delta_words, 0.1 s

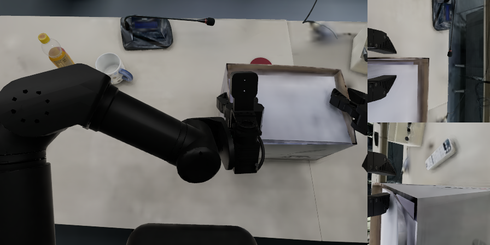R 435 646 312, 1 64 77, -100 1 0, 35. L 120 607 285, 4 73 68, 100 -2 -3, 44. Camera 848, -3 94 34, 100 3 0

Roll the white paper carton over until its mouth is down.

R left 2 up 1 near 6 tipaway 0 open 1 L right 2 up 16 near 9 tipnear 1 cw 6 open 1
